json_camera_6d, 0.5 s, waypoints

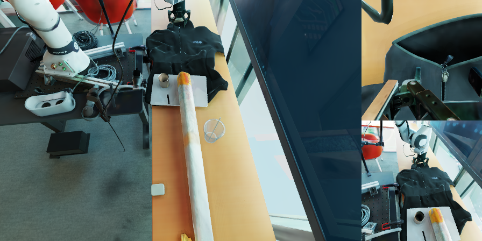R -11 -628 1116, 0 46 89, 100 -4 2, 67. Camera 763, 0 -45 -89
{"arm": {"position": [-0.011, -0.628, 1.116], "rotation": [-0.043, -0.890, 0.455, 0.999, -0.036, 0.023], "gripper": 0.067}}

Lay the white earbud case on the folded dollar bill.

{"arm": {"position": [-0.010, -0.638, 1.053], "rotation": [-0.034, -0.890, 0.454, 0.999, -0.028, 0.020], "gripper": 0.066}}
